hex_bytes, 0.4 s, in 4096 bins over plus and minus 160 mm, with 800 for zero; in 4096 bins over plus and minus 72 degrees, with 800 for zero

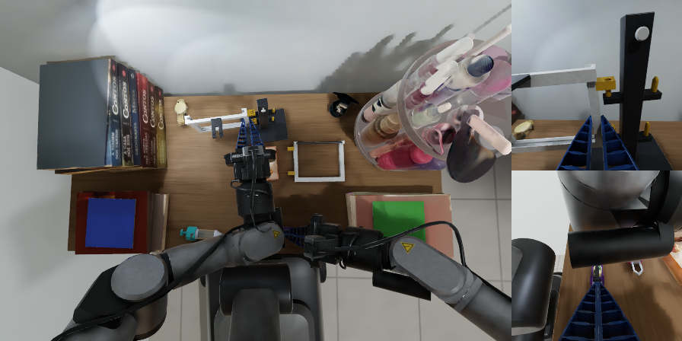R 48 650 -119, -85 53 5, 6 0 100, 0. L -50 593 161, -12 6 99, 99 7 11, 11. Camera 700, -5 100 7, 100 5 0

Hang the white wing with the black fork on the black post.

800800800800800800FFF77880980B7D58007FDFFF
